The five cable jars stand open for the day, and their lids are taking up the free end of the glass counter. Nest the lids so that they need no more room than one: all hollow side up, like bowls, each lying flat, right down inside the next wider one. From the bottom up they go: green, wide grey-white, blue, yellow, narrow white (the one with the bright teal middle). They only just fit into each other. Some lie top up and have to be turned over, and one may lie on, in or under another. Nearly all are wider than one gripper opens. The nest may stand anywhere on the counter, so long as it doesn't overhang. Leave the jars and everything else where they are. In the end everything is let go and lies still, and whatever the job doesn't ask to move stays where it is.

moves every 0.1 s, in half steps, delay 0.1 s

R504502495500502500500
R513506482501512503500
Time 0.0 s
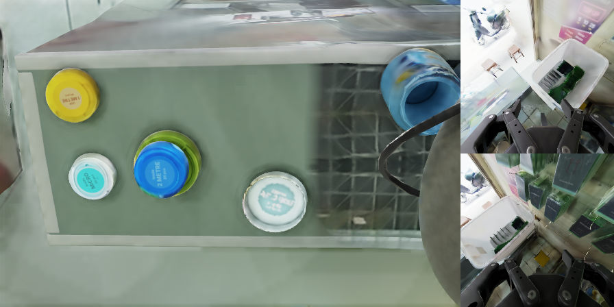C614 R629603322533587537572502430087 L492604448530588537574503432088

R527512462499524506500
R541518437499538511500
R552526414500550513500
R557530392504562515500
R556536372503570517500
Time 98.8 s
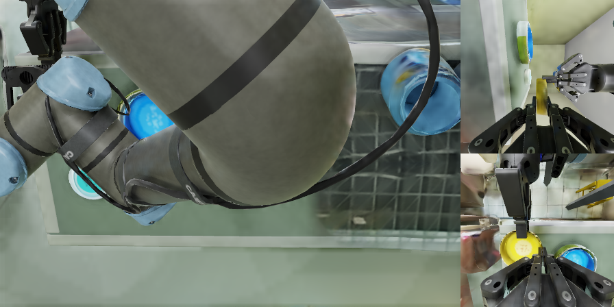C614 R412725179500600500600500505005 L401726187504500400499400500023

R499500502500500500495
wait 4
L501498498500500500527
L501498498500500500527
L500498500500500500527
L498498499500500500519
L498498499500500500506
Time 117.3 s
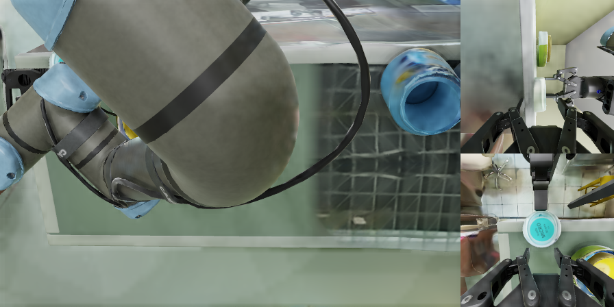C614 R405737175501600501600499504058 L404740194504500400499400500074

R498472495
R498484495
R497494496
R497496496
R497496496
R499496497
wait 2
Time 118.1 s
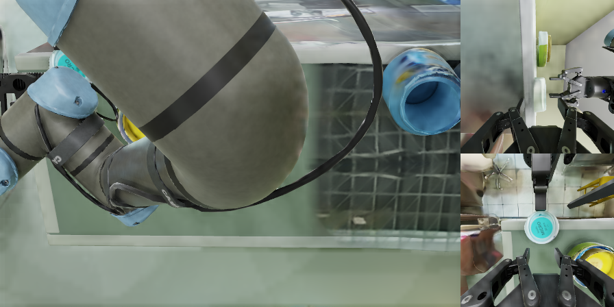C614 R405733174501600500600499504058 L404740194504500400499400500074

hold
L501500498500500500460
L501500498500500500460
L500502500500500500460
L500500500500500500460
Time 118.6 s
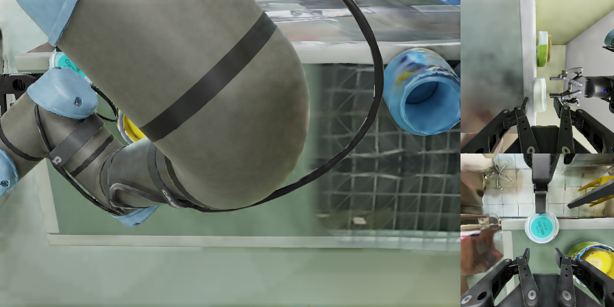C614 R405732174500600500600500504058 L404740194504500400499400500051

L500500500500500500460
L500502500500500500466
L500500500500500500475
L500500500500500500475
L501502503502500501475
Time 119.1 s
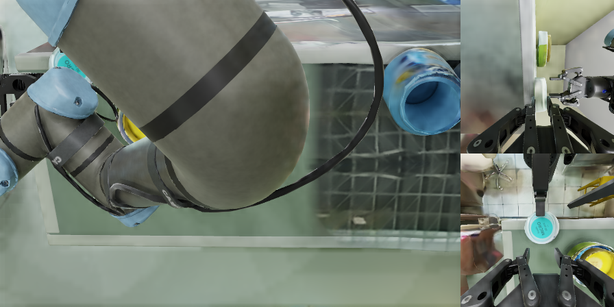C614 R405732174500600500600500504058 L404740194504500400499400500026

hold
hold
hold
hold
R500492491500498500468 L499492497
R501482483500498500468 L500484496
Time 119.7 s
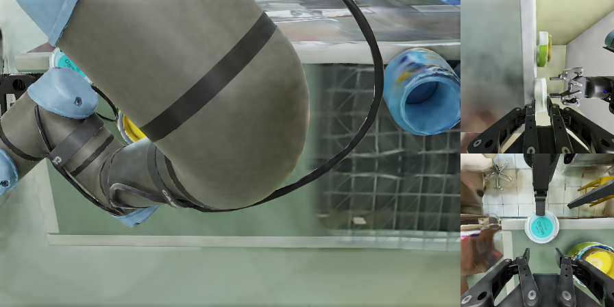C614 R405732174500600500600500504057 L404740194504500400500400500026

R500476476500500500470 L500476496
R500474476500500500486 L499476497
R500474476 L501476498
R500478482 L501480498
R500480482 L500478491
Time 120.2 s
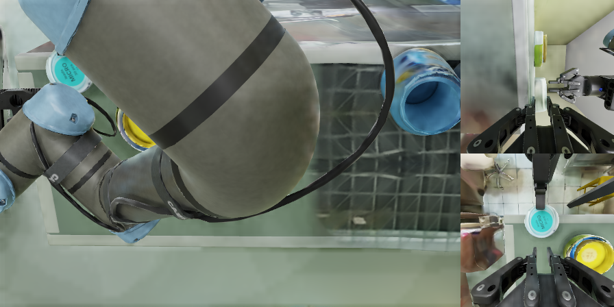C614 R406727169500600500600500505026 L404735193504501400500400499026

R500482482 L499476484
R501478478 L500470480
R500476480 L500470480
R500476480 L500470480
R499476478 L500470480
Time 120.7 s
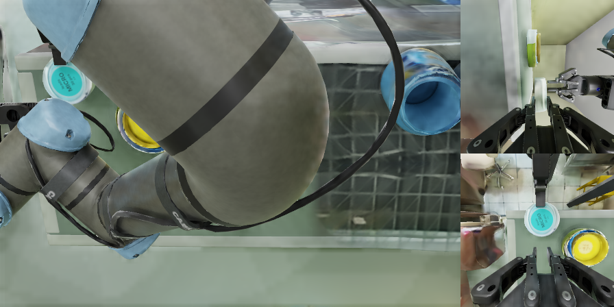C614 R406723165500600500600499505026 L404731190504501400500400499026

R501478478 L500470480
R500480482 L501476483
R500488491 L501486489501500456490
R499494497 L500494496502500410490
R500498500 L500496500503500376490
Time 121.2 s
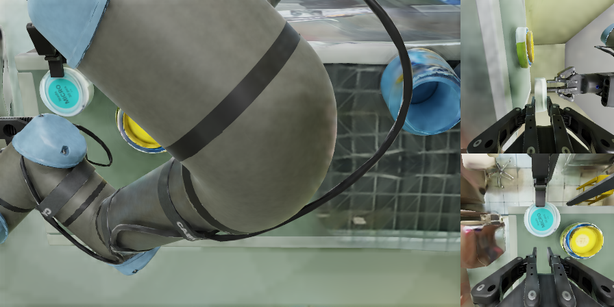C614 R406720162500600500600500505026 L405726187504501400486401499026

L497496501504500374490
L498496499505500376490
L498498499505500376490
L498498499505502376490
L499498502503502376490
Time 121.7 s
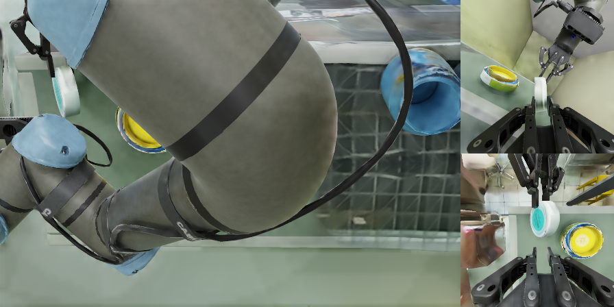C614 R406720162500600500600500505026 L405726186504501400410457496026

L499498502505500376490
L499498502503500376490
L497500501506500375490
L498500499506500375490
L499502502505500376490
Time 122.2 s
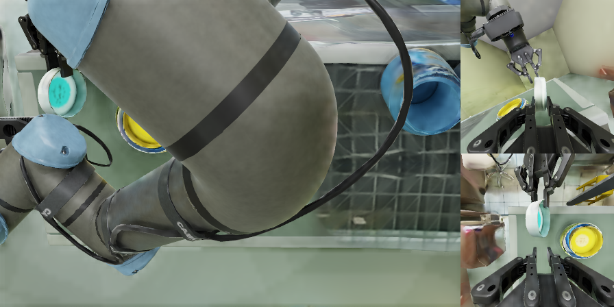C614 R406720162500600500600499505026 L405726186504501400420560497026

L499502502505500376490
L499502502505500376490
L500500500505500376490
L499500502502500421490
L498500504501502465490
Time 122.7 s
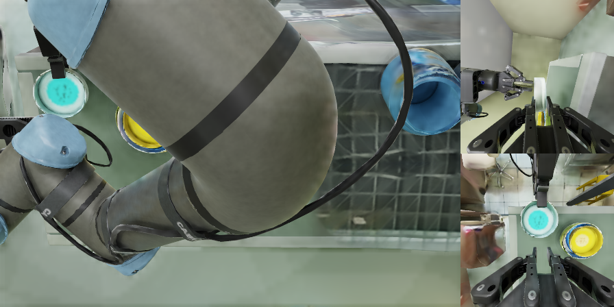C614 R406719162500600500600500505026 L405725186504500400500600500026

hold
hold
hold
hold
R509496522
R537488572
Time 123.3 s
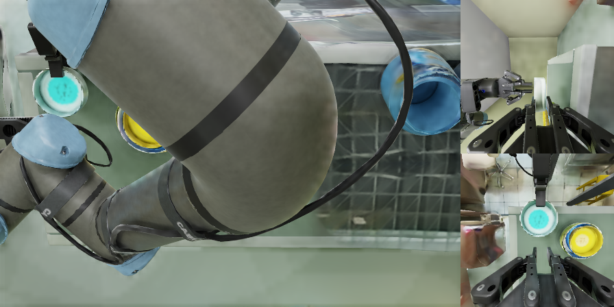C614 R406719162501600500600499505026 L405726187504500400500600500026

R561480619
R561482615
R535490563
R509500518
hold
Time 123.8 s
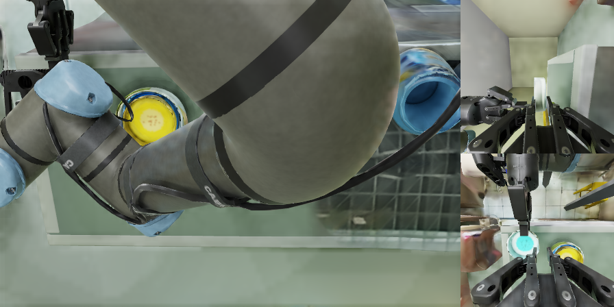C614 R416716180500600500600500505026 L405725187504500400500600500026

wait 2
R496514503
R492524503
R490528502
R493528501
R497530501
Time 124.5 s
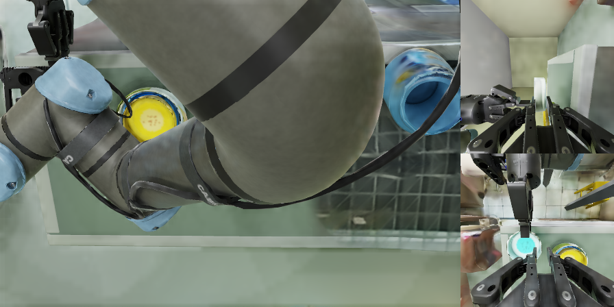C614 R414720180500600500600500505026 L405725187504500400500600500026

R499530502
R502522501
R502512501500500500474
R502504501500500500474
R502504501500500500476
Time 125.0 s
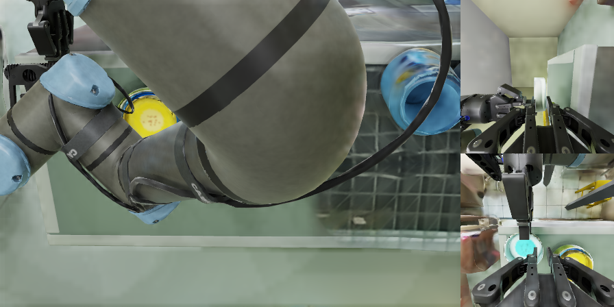C614 R414724180500600500600500505008 L405725187504500400500600500026

R502502501500500500491
hold
hold
hold
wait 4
L500500500500500500528
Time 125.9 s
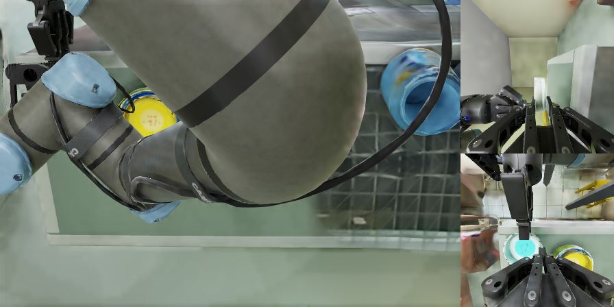C614 R414724180500600500600500505002 L405726187504500400500600500026

L500500500500500500528
L500500500500500500528
L500502500500500500521
L500502500500500500508
hold
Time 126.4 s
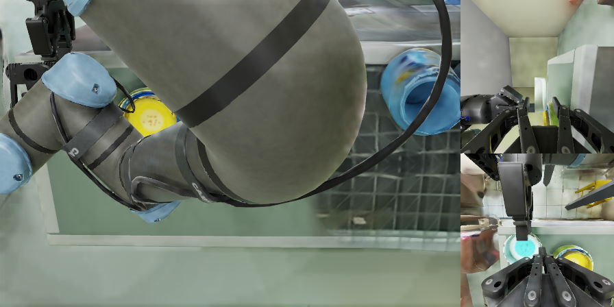C614 R414724180500600500600500505002 L405725187504500400500600500054

hold
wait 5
R500498500 L499500506500500500520
L499500515500500500520
R500496500 L500500520500500500520
R500494500 L498498519500500500508
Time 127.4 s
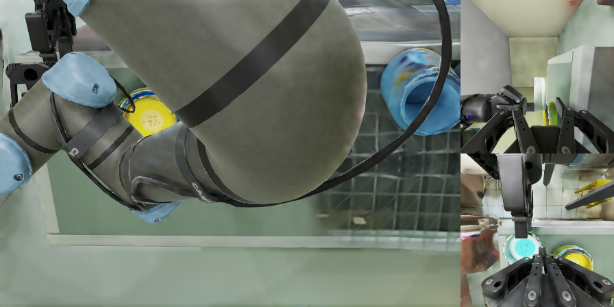C614 R414724180500600500600500505002 L405726189504500400500600500074

R500494500 L498498514
R498492499 L498496514
R498494499 L499496511
R498492499 L499496511
R498492499 L498494508
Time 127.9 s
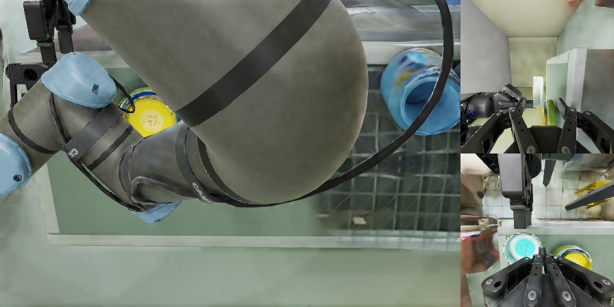C614 R414724180500600500600500505002 L405726192504500400500600501074

R498492499 L498496510
R498494499 L498496508
R498494499 L499494506
R498494499 L499496506
L500496504
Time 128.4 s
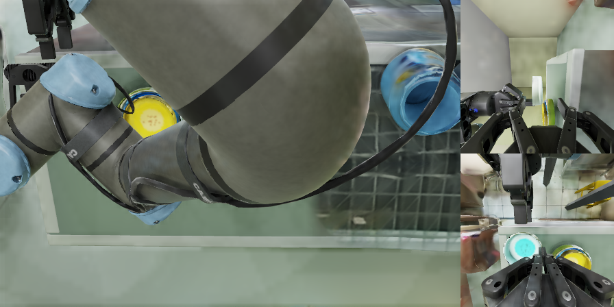C614 R414723180500600500600500505002 L404726194504501400500600501074

L500496504
L500496504
L499496506
R500498500 L497496505
L498496504
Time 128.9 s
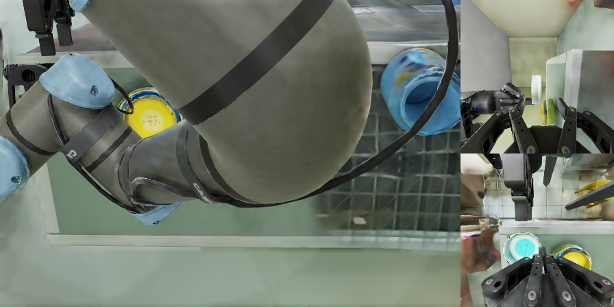C614 R414722180500600500600500505002 L404726195504501400500600501074

L498496504
L500496504
R500498500 L500496504
L500496504
L498496504
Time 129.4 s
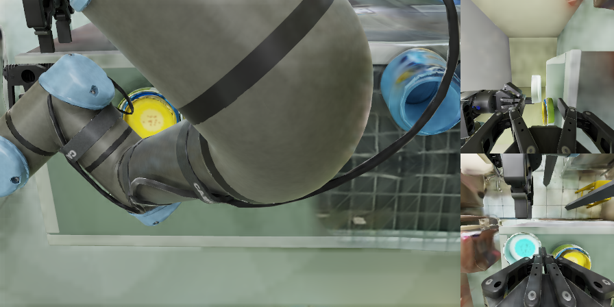C614 R414722180500600500600500505002 L404726196504501400500600501074

L499496502
L500496500
L501496498
L501496498
L499496497
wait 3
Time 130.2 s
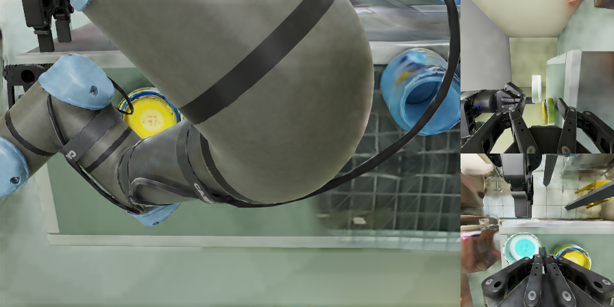C614 R414722180500600500600500505002 L404726196504500400500600500074

hold
R516500490497500501498
R554502466488502501498
R606502435478502501498
R647498419470502499498
R665492423468500498498
R651488443470498497498
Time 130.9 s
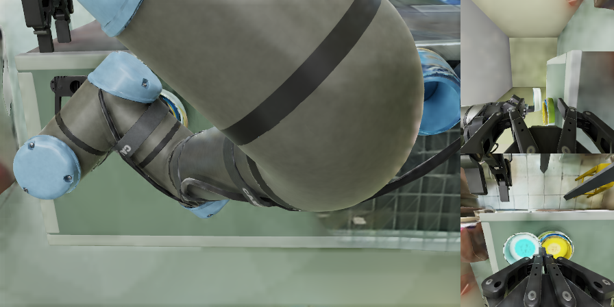C614 R433722169500599486600501504002 L404726196504500400500600500074

R607490466479498497498
R551494486490498498498
R515498496
hold
hold
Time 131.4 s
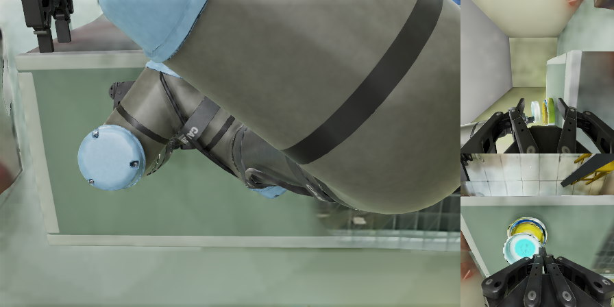C614 R450720163501597475600500505002 L404726196504500400500600500074

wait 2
R500510500
R500520500
R500528500
R500530500
R500524509
R499516515
R500506524
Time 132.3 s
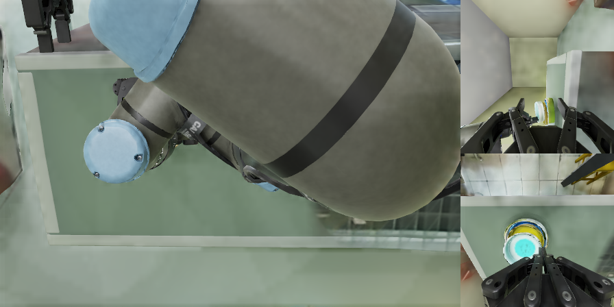C614 R450725164501597475600500505002 L404726196504500400500600500074

R499504526
R499504515513500501498
R496506503525500503498
R499508493532500502498
R498508495530500501498
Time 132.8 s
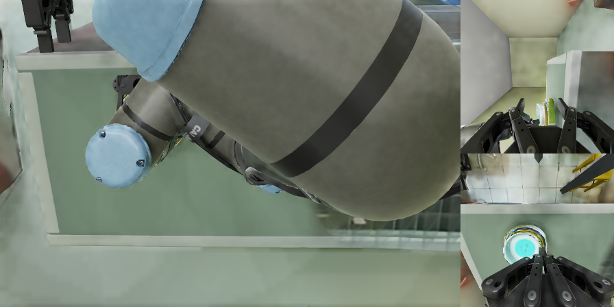C614 R450726167501599487600500505002 L404726196504500400500600500074

R500510496524500500498
R499512497522500501498
R499516497511500501498
R499516497
R501516498
